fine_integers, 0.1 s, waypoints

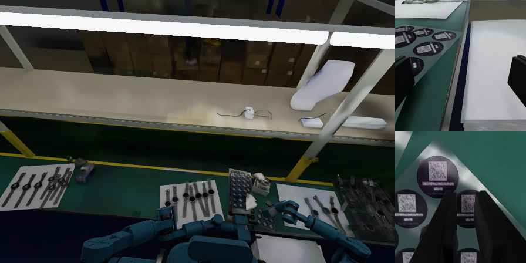R 464 -390 32, 25 14 -96, 50 -87 1, 12. L 345 -317 15, 10 -96 -27, -99 -10 -1, 72. Camera -73 59 1272, 70 5 -71, 9 -100 3
46425,-38968,3203,-29388,-7923,-4377,1231,34485,-31718,1526,14894,-13526,11359,7200

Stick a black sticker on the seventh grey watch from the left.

44640,-38666,3722,-29290,-8000,-4449,940,34451,-31501,1172,14962,-13580,11241,7200
